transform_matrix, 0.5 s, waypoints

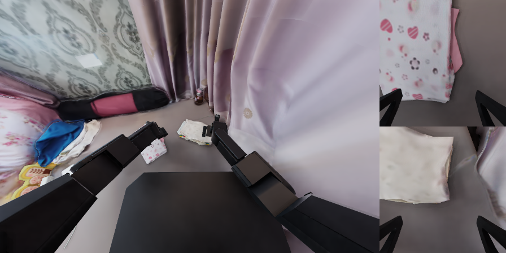R 536 -123 143, 24 -5 -97, -19 -98 0, 99. L 539 255 83, 4 6 -100, 58 -82 -3, 99. Base. Camera 221 24 757, 53 1 -85, -1 -100 -1
right matrix: 0.952 -0.188 0.240 0.536 -0.182 -0.982 -0.048 -0.123 0.245 0.002 -0.970 0.143; gripper: 0.099
left matrix: 0.816 0.576 0.043 0.539 0.573 -0.817 0.061 0.255 0.070 -0.026 -0.997 0.083; gripper: 0.099
base: 0.000 0.000 0.000

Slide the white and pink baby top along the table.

right matrix: 0.951 -0.187 0.244 0.536 -0.180 -0.982 -0.050 -0.123 0.250 0.004 -0.968 0.143
left matrix: 0.815 0.579 0.038 0.539 0.576 -0.815 0.064 0.255 0.068 -0.030 -0.997 0.083
base: 0.019 0.004 -0.009
